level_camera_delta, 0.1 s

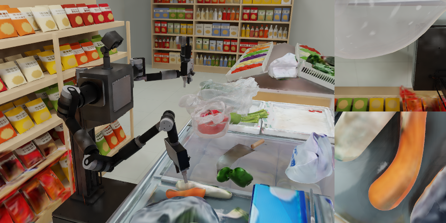R 63 760 1260, 20 98 7, 35 -1 -94, 82. L 133 585 2159, -2 100 3, -36 2 -93, 82. Base. Camera 877, 0 34 94, 100 0 0

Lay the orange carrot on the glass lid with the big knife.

R500500500 L500500500500500500500 B510500498
